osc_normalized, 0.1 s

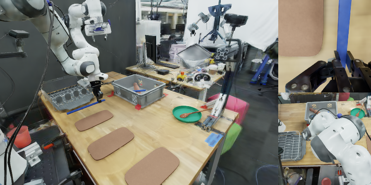R 472 373 74, 0 1 -100, -9 100 1, 18. Camera 219 -526 546, 51 75 -43, 81 -58 -5

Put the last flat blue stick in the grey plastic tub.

[0.000, 0.001, 0.002, 0.000, 0.000, 0.000, 0.99]
